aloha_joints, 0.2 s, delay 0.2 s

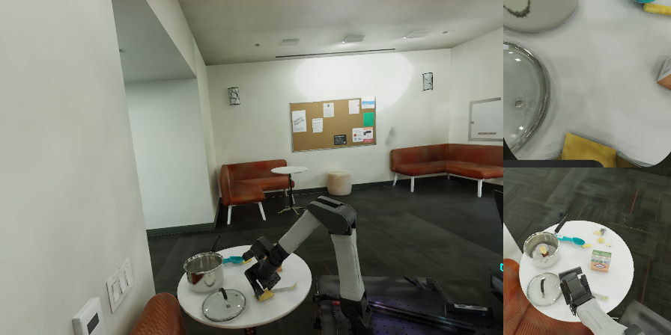R joints -25 96 47 -3 9 6, 327 -177 17, 49 -40 -77, -58 -81 5, 61. Camera 138 696 646, 21 -97 -14, -98 -20 -9
[-0.441, 1.680, 0.829, -0.050, 0.151, 0.107, 0.83]

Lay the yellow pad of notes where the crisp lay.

[-0.413, 1.649, 0.758, 0.152, 0.166, 0.156, 0.61]
